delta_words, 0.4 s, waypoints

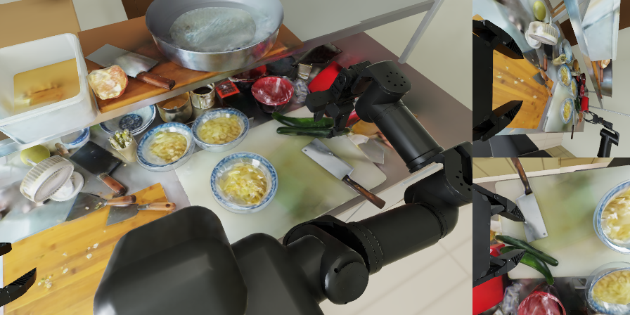R 296 683 572, -7 100 4, -39 -7 92, 69. L -481 625 143, 45 56 70, 84 1 -55, 94. Camera 819, 0 83 55, 100 0 0

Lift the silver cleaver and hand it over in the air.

R right 14 down 8 away 5 tipnear 3 ccw 4 tipright 2 close 7 L up 1 near 2 tipnear 1 cw 3
